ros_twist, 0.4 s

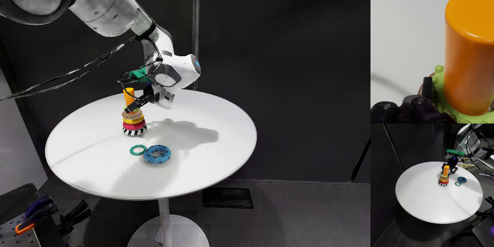R 594 249 112, -32 74 -59, 92 38 -2, 65. Camera 188 -476 485, 61 62 -49, 71 -70 -1

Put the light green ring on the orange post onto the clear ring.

twist: {linear: {x: -0.001, y: 0.000, z: -0.001}, angular: {x: 0.00, y: 0.00, z: 0.00}}
gripper: {position: 0.026}
